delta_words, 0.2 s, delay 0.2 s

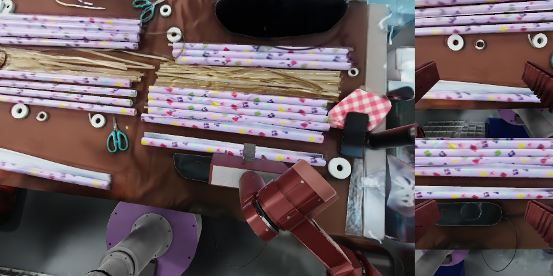R 70 566 28, 5 95 32, 99 -1 -13, 92. L -734 564 133, 3 95 31, 99 2 -15, 92. Base. Camera 820, -5 99 14, 100 5 0

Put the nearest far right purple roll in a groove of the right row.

R right 0 L right 0 tipaway 0 B514486503
